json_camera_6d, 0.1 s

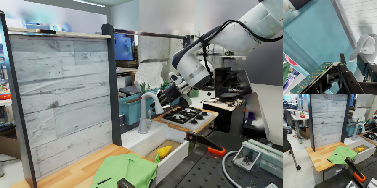R 66 73 908, -74 60 31, 28 69 -67, 24. Camera 409, 0 -97 -24
{"arm": {"position": [0.066, 0.073, 0.908], "rotation": [0.615, 0.407, 0.675, 0.282, 0.686, -0.671], "gripper": 0.024}}

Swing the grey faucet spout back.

{"arm": {"position": [0.085, 0.027, 0.864], "rotation": [0.664, 0.348, 0.661, 0.349, 0.638, -0.686], "gripper": 0.024}}
